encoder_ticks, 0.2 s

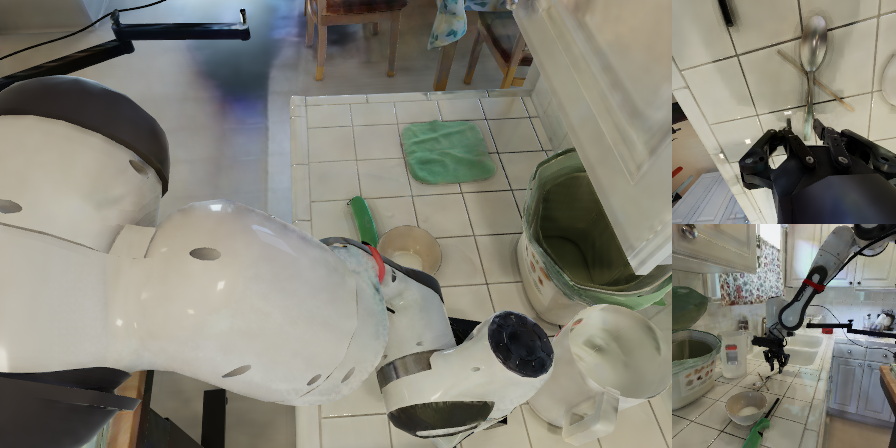R joints -23 44 14 -108 -19 148 109, 606 -94 35, -3 -1 -100, 97 -26 -2, 45. Camera 416 -238 834, 6 56 -83, 99 -11 0
1784,2554,2213,823,1831,3732,3285,45

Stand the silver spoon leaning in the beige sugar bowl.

1792,2605,2205,859,1828,3764,3285,46
